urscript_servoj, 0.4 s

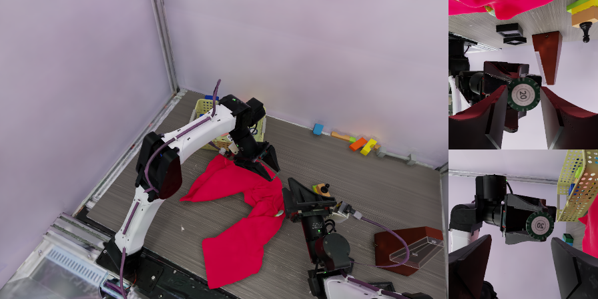R joints 32 95 23 78 3 89, 341 -59 192, 87 48 12, 11 5 -99, 69. L joints -22 130 124 -79 39 -96, 376 6 168, -18 -62 -77, 95 -30 2, 38. Camera -12 -10 803, 53 23 -82, 40 -92 0
servoj([0.5515, 1.6498, 0.4009, 1.3626, 0.0476, 1.5541]) # right
rq_move(58) # right
servoj([-0.3865, 2.2717, 2.1635, -1.3735, 0.6845, -1.6835]) # left
rq_move(146) # left

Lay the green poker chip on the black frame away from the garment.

servoj([0.5586, 1.6405, 0.3998, 1.3633, 0.0734, 1.5661]) # right
rq_move(57) # right
servoj([-0.3932, 2.2288, 2.1648, -1.3367, 0.7466, -1.7074]) # left
rq_move(165) # left
